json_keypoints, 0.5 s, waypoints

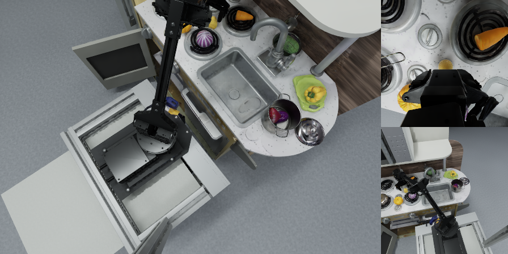R 380 255 124, -1 0 -100, 36 -93 0, 48. Camera -4 -153 675, 16 22 -96, 81 -58 0
{"arm": {"points": [381.1, 254.7, 244.2, 367.9, 286.5, 124.3, 392.1, 222.9, 124.1]}}

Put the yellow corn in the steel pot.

{"arm": {"points": [383.3, 255.1, 212.3, 370.0, 288.3, 92.6, 394.5, 223.4, 91.9]}}
